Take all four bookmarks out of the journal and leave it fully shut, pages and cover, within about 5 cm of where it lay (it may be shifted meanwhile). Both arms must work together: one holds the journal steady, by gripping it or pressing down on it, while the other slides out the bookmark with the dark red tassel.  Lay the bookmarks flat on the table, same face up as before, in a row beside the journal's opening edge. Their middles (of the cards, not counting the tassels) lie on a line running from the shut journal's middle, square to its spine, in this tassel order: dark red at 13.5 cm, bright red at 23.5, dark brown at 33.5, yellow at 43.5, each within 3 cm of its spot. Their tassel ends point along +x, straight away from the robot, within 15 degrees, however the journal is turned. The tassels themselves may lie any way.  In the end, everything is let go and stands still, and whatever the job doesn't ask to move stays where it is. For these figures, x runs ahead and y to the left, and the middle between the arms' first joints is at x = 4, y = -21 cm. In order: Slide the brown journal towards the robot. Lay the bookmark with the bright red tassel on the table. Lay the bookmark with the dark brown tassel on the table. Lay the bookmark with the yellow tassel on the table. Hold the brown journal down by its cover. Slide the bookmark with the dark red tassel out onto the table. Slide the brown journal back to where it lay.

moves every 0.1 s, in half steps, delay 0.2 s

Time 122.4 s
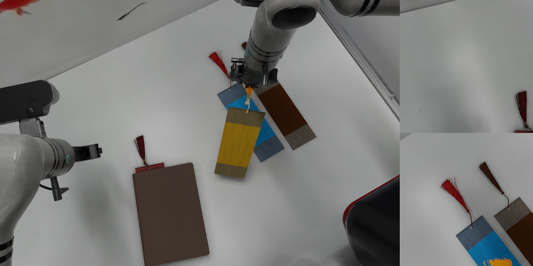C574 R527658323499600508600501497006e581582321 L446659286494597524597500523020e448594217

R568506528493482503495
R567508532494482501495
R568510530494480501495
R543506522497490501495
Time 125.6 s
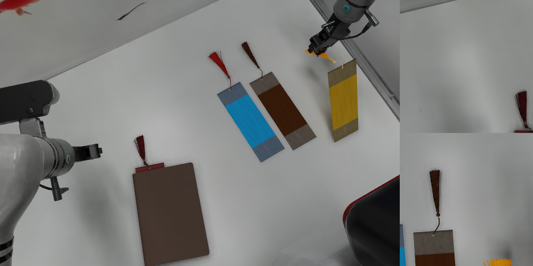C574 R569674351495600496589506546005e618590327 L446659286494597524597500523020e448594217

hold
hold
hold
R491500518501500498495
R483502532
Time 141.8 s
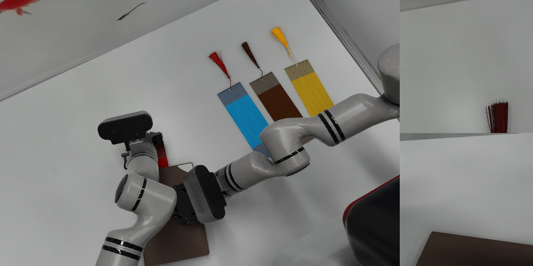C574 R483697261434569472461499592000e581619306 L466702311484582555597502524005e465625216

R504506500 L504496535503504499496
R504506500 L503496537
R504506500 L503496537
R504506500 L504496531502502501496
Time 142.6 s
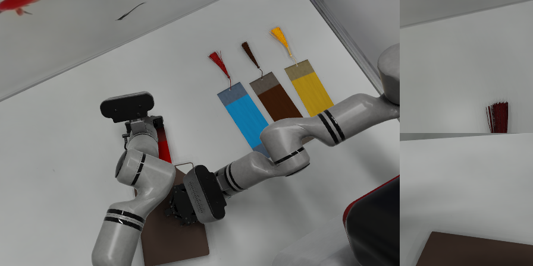C574 R483697261434569472461499592000e581619306 L466702322486582556598503521005e466624226

R506506501 L505494538
R506506501 L503494533504502500496
R504506500 L506494532506504499496
R504506500 L504494535506504499496
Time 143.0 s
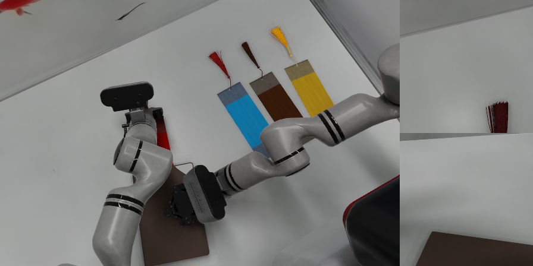C574 R483697261434569472461499592000e581619306 L466702327486582556598503520005e467622231

R504506500 L504492540
R506506499 L505492541504504500496
R506508499 L508492540506504499496
R506506499 L508490536506504499496
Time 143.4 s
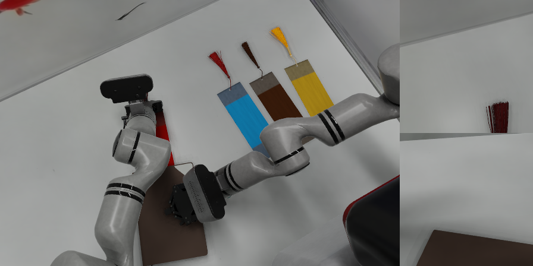C574 R483697261433569472461499592000e581619306 L465702332487581557598503518005e469621235

R506506499 L505492534504502500496
R506506499 L504492535506502501496
R506506499 L504492535507504500496
R506506499 L503492533506504499496
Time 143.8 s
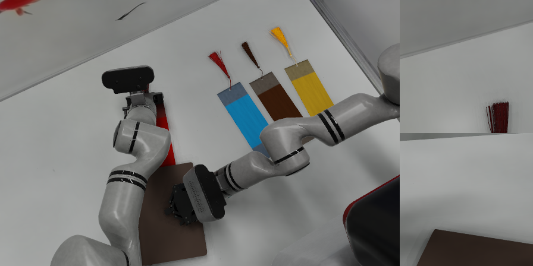C574 R483697261433569472461499592000e581619306 L465702338488580559599503516005e471620239

R506506499 L503490530
R506506499 L505490529506502499496
R506506499 L505492526506502499496
R506506499 L502494520
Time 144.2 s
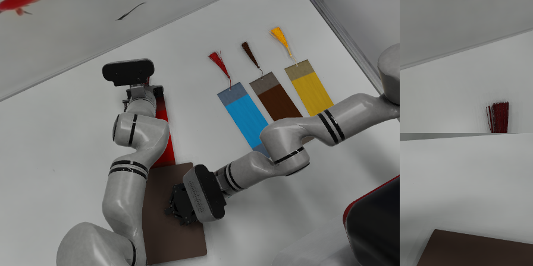C574 R483697261433569472461499592000e581619306 L466702343489578561599503514005e473619243

R506506499 L504490521504502500496
R506506499 L504492521
R506506499 L505492519
R506506499 L505492519506502499496
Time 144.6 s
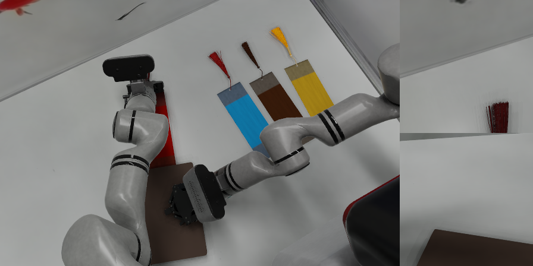C574 R483697261433569472461499592000e581619306 L465702345489578562599503514005e474619245

R506506499 L503492518507502500496
R506506499 L501494514
R506506499 L502494515
R506506499 L503492518
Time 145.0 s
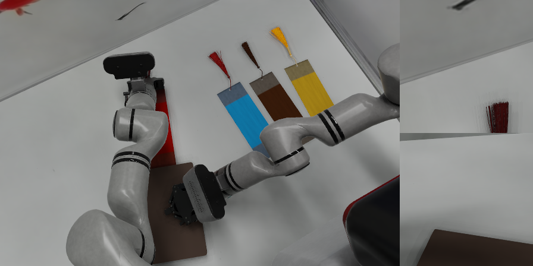C574 R483697261433569472461499592000e581619306 L466701347490577564599503513005e476618246

R506506499 L503492518504502500496
R506506499 L503492518
R506506499 L501492517
R506506499 L505492519506502499496
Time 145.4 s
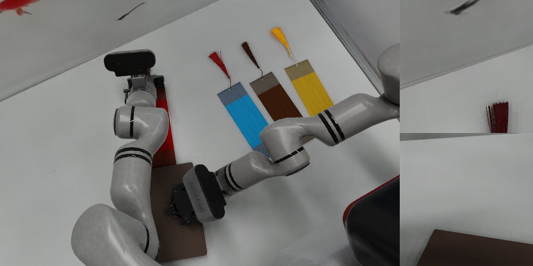C574 R483697261433569472461499592000e581619306 L465701349490576564599503512005e477618248

R506506499 L503492518506502499496
R506506499 L502494513
R506506499 L503492511
R506506499 L502492508
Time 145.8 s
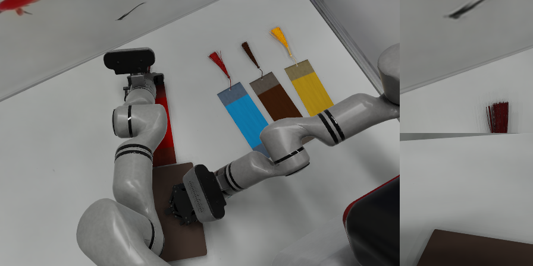C574 R483697261433569472461499592000e581619306 L465701351490575565599503511005e478618249

R506506499 L500494507
R506506499 L500494507
R506506499 L502496504
R506506499 L502496501
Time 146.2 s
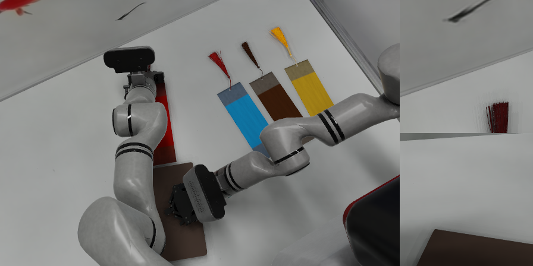C574 R483697261433569472461499592000e581619306 L466701352491575566599503511005e479617250

R506506499 L500498500
R506506499 L495502497
R506506499 L497502498
R506506499
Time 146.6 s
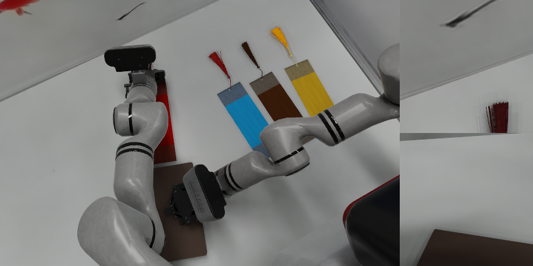C574 R483697261433569472461499592000e582619307 L466700352491574566599503511005e479617250

R506506499
R520484510499500497530
R535460519499502497530
R541438551500514496523
R546432573501524494506
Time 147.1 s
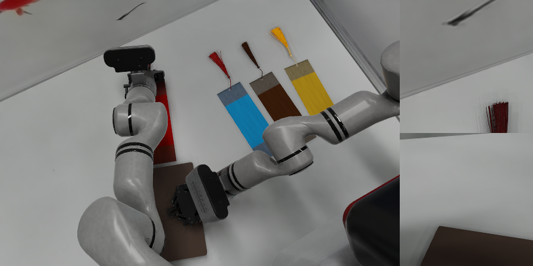C574 R487694262435570472461501592024e585618309 L466700352491574566599502511005e479617250

R543446578501524494500
R537462570500522496500
R534466563500520496500
R521478539499512497500
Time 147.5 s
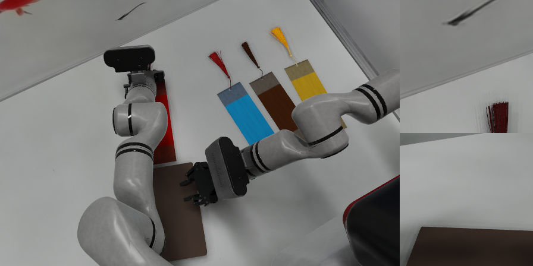C574 R496683275435573482476503597029e594615315 L466700352491574566599502511005e479617250

R518488544499514497500
R525490555499520494500
R530488570499522494500
R518490544499514497500
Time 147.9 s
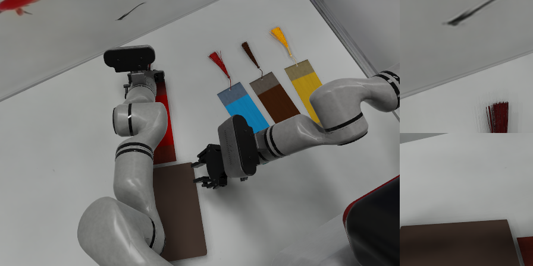C574 R501680285436576489488504599029e600613318 L466700352491574566599502511005e479617250

R518494547499514497500
R522492556498518496500
R530494573500524493500
R518494544500514496500
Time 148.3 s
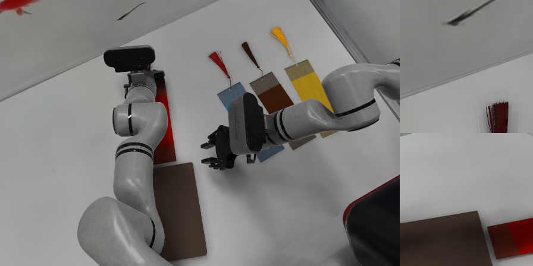C574 R506679295437578496500505600029e605611320 L466700352491574566599502511005e479617250

R519494542499514497500
R524492557498518496500
R529494572499522494500
R517494545499516497500
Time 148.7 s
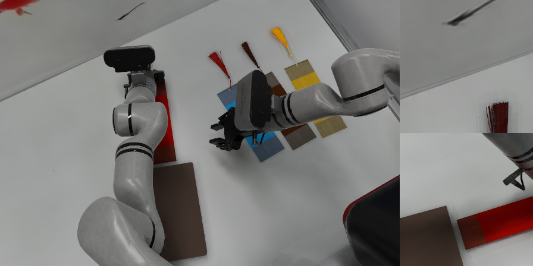C574 R511678306441580503512506599029e608609322 L466700352491574566599502511005e479617250

R518496544499514497500
R524494557499518494500
R530492573500524493500
R518492544499514497500
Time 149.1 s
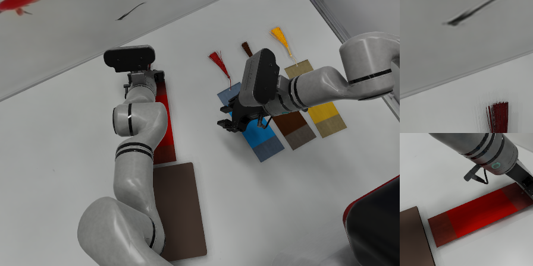C574 R516678317445583509525506597029e612606323 L466700352491574566599502511005e479617250

R516492543499514497500
R522494556499520494500
R529492572501522494500
R516492543501512498500
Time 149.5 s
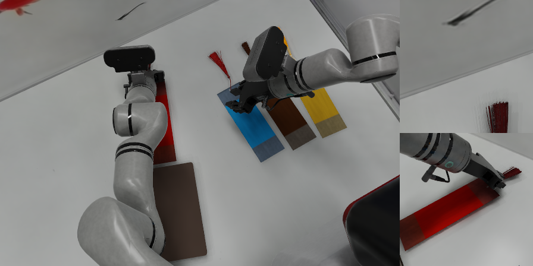C574 R521677327450585515538505592029e614603324 L466700352491574566599502511005e479617250

R515492544499514497500
R522494556498520496500
R529490572499524494500
R516492543499514497500
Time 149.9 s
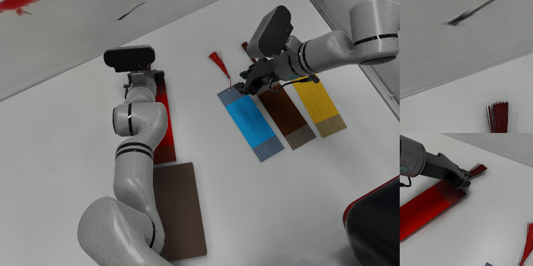C574 R527677339456587521551504586029e615600325 L466700352491574566599502511005e479617250

R515480540501512498500
R523470547499518497500
R529462563499524494500
R537444563500526493500
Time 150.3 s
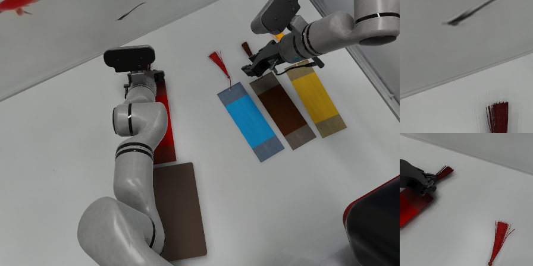C574 R532673349462589526561503579029e615596326 L466700352491574566599502511005e479617250

R542422566500528493500
R539420562500526493500
R535428554500524493500
R517458529499514497500
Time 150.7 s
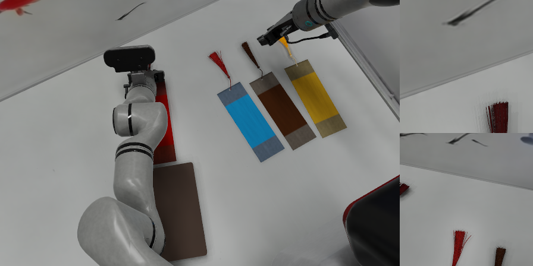C574 R540662360472591530574500568029e615589327 L466700352491574566599502511005e479617250

R500482512
R496496500
R497496501
R496496500
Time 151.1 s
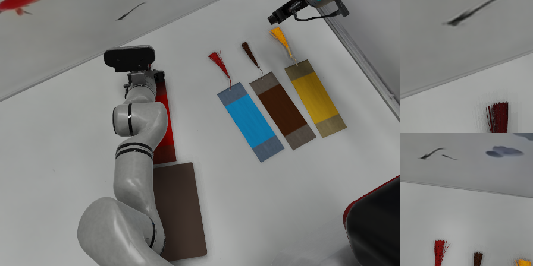C574 R542657363476592531578499563029e614584328 L466700352491574566599502511005e478617250

R496496500
R497498501
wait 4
L513472498489496498496
L525442497479494496496
L535410500473496498496
L539402494467492496496
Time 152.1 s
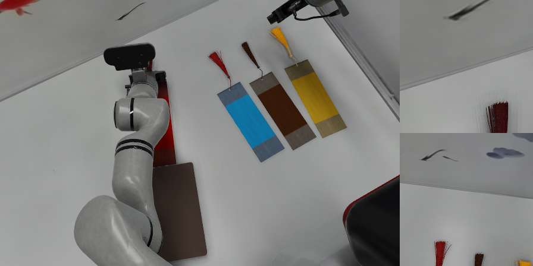C574 R542657363475592532578499563029e614584328 L470694351491582557599501515005e479611254

L550398484468492494496
L557400472471490494496
L556408459472490497496
L558410456473490495496
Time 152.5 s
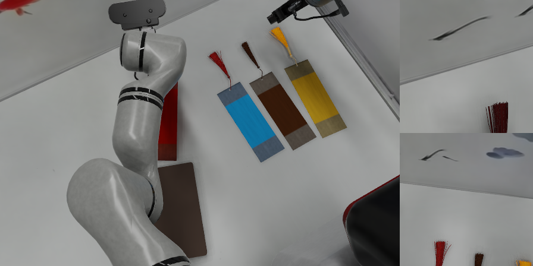C574 R542657363475592532578499563029e614584328 L478677346491592538598500522005e481598262

L560416448475490494496
L562420442477488495496
L562432437480490497496
L562438437483492497496
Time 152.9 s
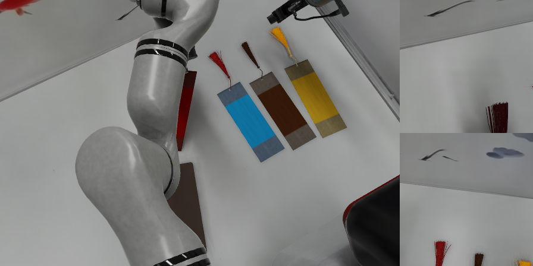C574 R542657363475592532578499563029e614584328 L490661335492598519595501531005e486586267

L541462452489496498496
L522480471496498500496
L515492476497498498496
L513494475497496498496
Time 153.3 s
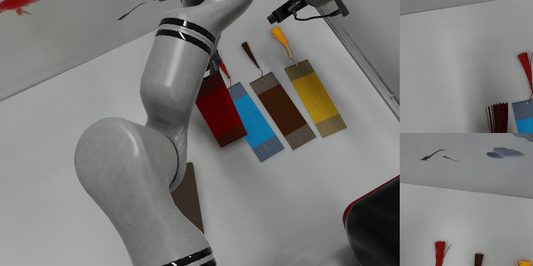C574 R542657363475592532578499563029e614584328 L499652325493599511594503535005e487582268

L511494479
L512496477
L511498474497498501496
L512500472
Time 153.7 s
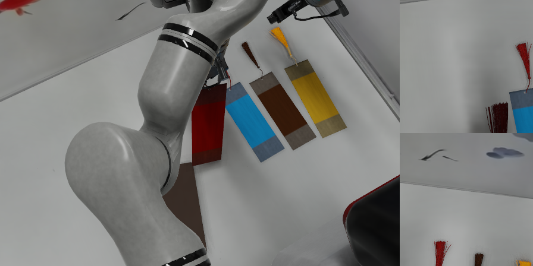C574 R542657363475592532578499563029e614584328 L502651320493599510593503536005e485582267

L507500485
L506502483
L507502476500498500496
L506502483
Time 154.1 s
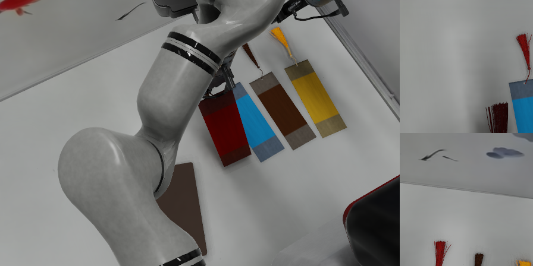C574 R542657363475592532578499563029e614584328 L503651316493599509593503537005e483584266

L505504484
L508504479500498500496
L506502483
L506502483
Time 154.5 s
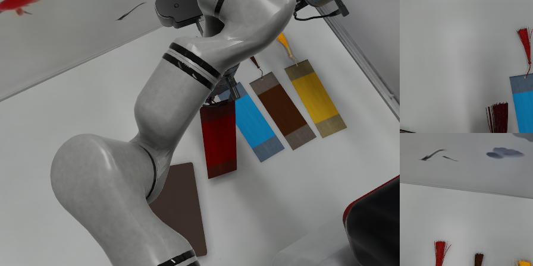C574 R542657363475592532578499563029e614584328 L505652312493599509592503539005e481585265

L509504477
L506504483498498499496
L506502483
L509504477
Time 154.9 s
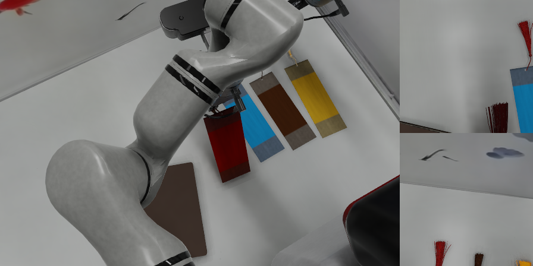C574 R542657363475592532578499563029e614584328 L506652309493599508592503539005e480587264

L508504484
L506504483e490490496
L510504476500498500496e489490495
L507500485
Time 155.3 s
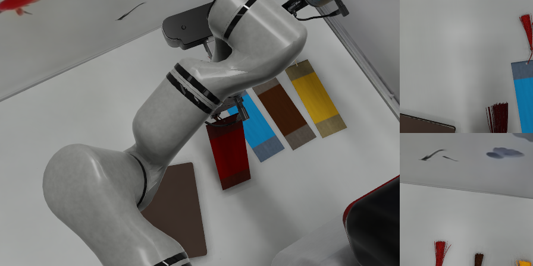C574 R542657363475592532578499563029e614584328 L508653305493599508592503540005e479588263

L507502485
L506504478
L506504483
L502512492499498502496
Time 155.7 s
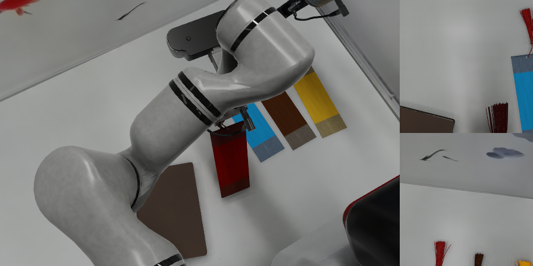C574 R542657363475592532578499563029e614584328 L510653301493599508591503540005e477587263

L500522496e495500497
L498526503e495502497
L495524511
L493522515
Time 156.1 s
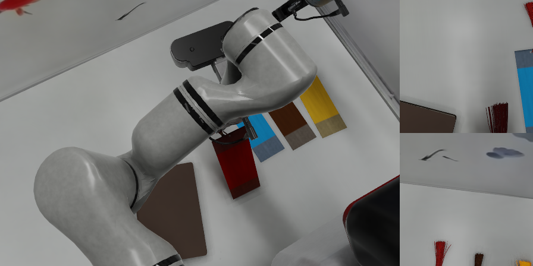C574 R542657363475592532578499563029e614584328 L510657300492599508591504541005e477588262

L491516518503500499496
L490512524
L487510525503498502496
L490510524
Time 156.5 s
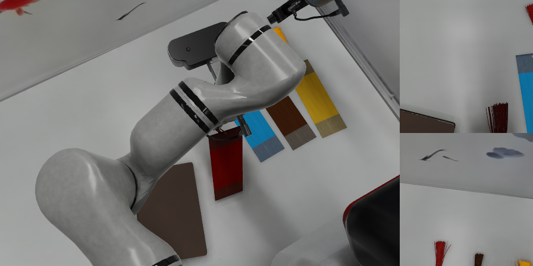C574 R542657363475592532578499563029e614584328 L508660304492599509591503541005e477589262

L495506516
L495504516503502502496
L494504517
L493506519503500502496
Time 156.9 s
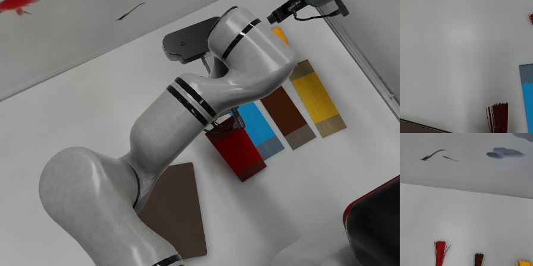C574 R542657363475592532578499563029e614584328 L506662307491599510591504541005e477590262

L493506519
L495504516
L495504516504500500496
L497504512
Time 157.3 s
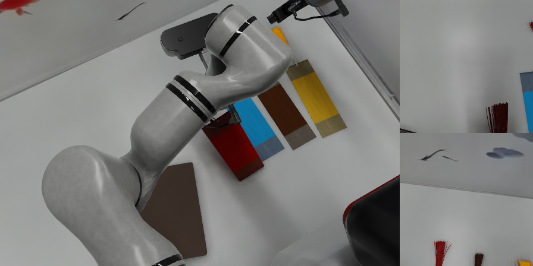C574 R542657363475592532578499563029e614584328 L504663310490599512591504542004e477590262

L496504510
L495504511
L495504511
L498502511502502501496
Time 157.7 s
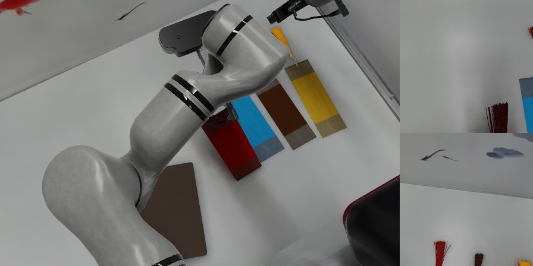C574 R542657363475592532578499563029e614584328 L503663312490599513591504542004e477590262

L498502511
L497502512
L495502511503500502496
L497502512
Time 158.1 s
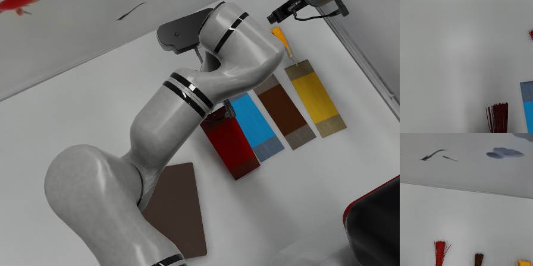C574 R542657363475592532578499563029e614584328 L502664314490599514591504541004e478590263

L498504511
L496504510
L496502510
L496502510
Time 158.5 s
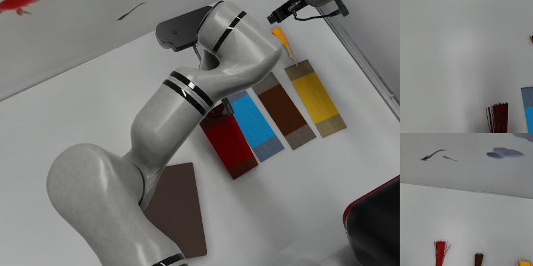C574 R542657363475592532578499563029e614584328 L502664315489598515591504542004e478590263

L499502506
L502500504
hold
hold
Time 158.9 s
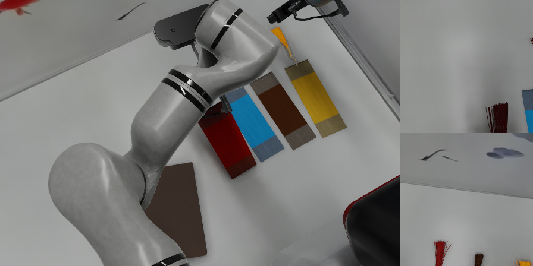C574 R542657363475592532578499563029e614584328 L501665317489598515591504541004e478590262

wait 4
L500502512504510493496
L498502522509520485496
L490506524507510488496
L484510523
L488512523
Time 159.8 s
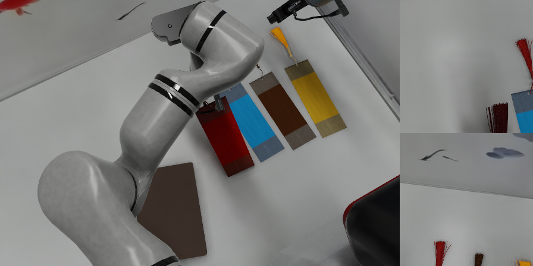C574 R542657363475592532578499563029e614584328 L501665320497598520594497533004e476591261

L492508521503500499496
L493512519506500501496
L491518518508500502496
L491524515507500504496
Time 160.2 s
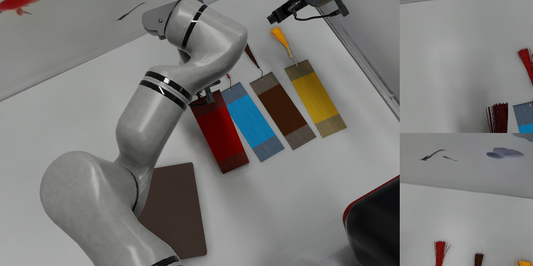C574 R542657363475592532578499563029e614584328 L498667325497597522594496533004e476592261

L492522516508500502496
L491522518506498501496
L490522517506498501496
L492522514506500501496
